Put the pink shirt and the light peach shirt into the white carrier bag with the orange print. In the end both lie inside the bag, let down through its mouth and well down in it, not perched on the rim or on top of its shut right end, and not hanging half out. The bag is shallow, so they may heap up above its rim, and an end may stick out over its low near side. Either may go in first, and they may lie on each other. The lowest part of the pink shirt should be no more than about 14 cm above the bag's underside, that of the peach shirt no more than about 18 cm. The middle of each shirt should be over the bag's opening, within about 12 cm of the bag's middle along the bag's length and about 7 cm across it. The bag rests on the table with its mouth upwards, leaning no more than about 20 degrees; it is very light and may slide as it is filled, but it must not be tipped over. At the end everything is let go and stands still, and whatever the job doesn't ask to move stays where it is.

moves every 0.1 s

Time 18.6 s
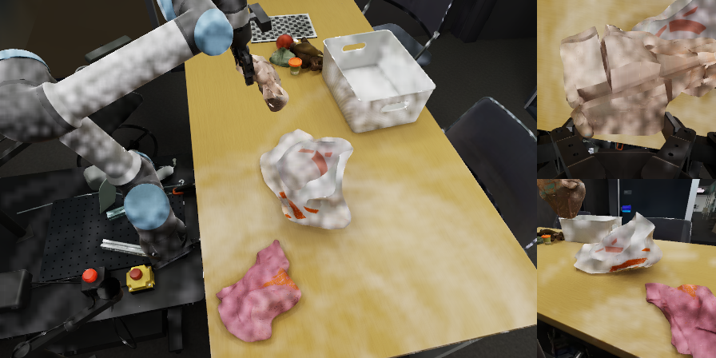C554 R483654457509600503536500407077

R512508495
R539526479
R569548455
R582563433
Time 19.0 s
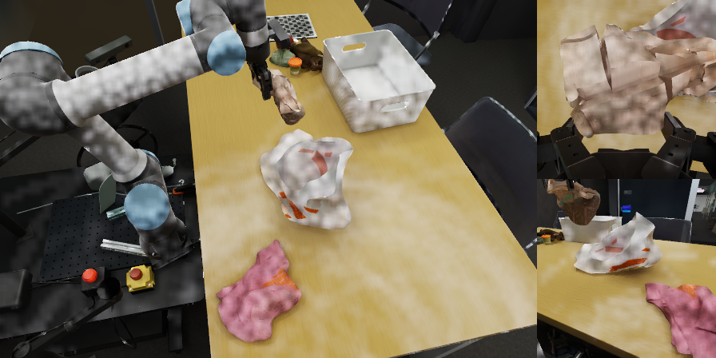C554 R499665448510599503536500407077

R574563426
R549548442
R522525470
R505508492
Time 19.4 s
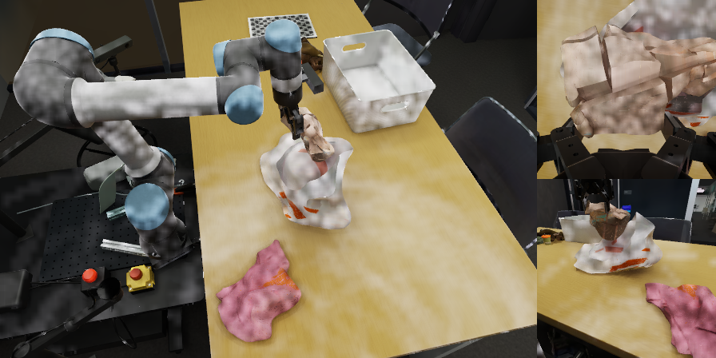C554 R515679430510599503536500407077

R500502500
R499502500
R499502500
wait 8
R498506499501500499490
R496511499501500498490
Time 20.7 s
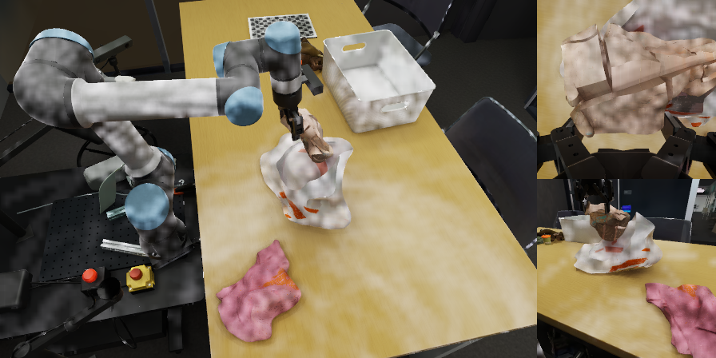C554 R515680430509600503536500407077

R494515498501500497490
R494514498501500496490
R494515498501500496490
R495514498502500497490
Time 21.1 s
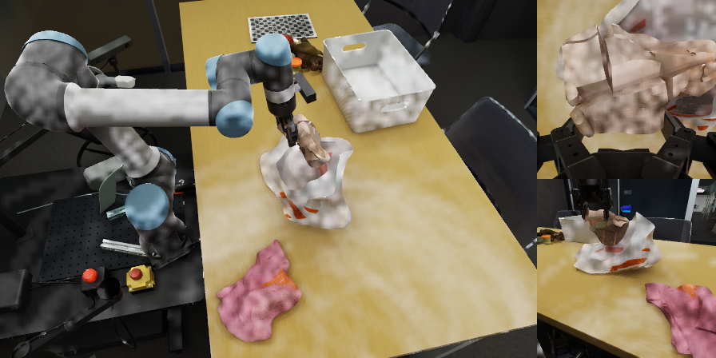C554 R512686429514599505536500407077

R495514498501500497490
R494513497501500497490
R494514498501500496490
R494514498501500497490
